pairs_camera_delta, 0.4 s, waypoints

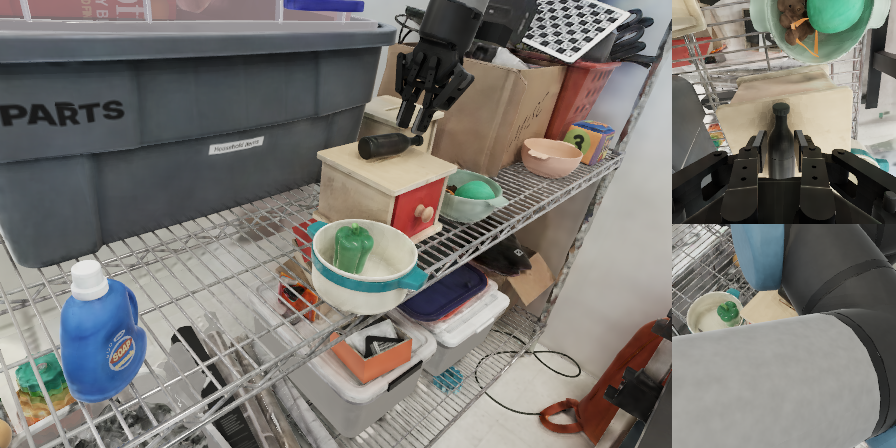R 115 -156 644, -31 89 34, 57 46 -68, 26. Camera 346, 9 -85 -51

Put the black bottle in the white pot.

position x=+3 y=+18 z=+14 rotation rx=+0.0 ry=+0.5 rz=+0.3 grip=+1
